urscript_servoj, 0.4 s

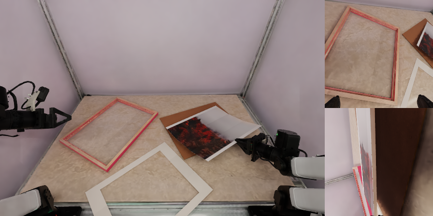R joints -11 65 7 28 -42 73, 277 -339 77, 75 53 -39, -36 -16 -92, 1. L joints 26 56 59 -59 46 21, 254 389 247, 66 -48 -59, -31 -88 37, 89. Camera -174 3 649, 77 0 -64, 0 -100 -1
servoj([-0.1917, 1.1428, 0.1153, 0.4951, -0.7296, 1.2723]) # right
rq_move(251) # right
servoj([0.4569, 0.9858, 1.0221, -1.0256, 0.7992, 0.3631]) # left
rq_move(4) # left

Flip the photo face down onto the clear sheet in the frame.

servoj([-0.1189, 0.9628, 0.3178, 0.3999, -0.7430, 1.4371]) # right
rq_move(255) # right
servoj([0.5811, 0.9835, 1.0451, -1.1165, 0.9078, 0.4941]) # left
rq_move(2) # left
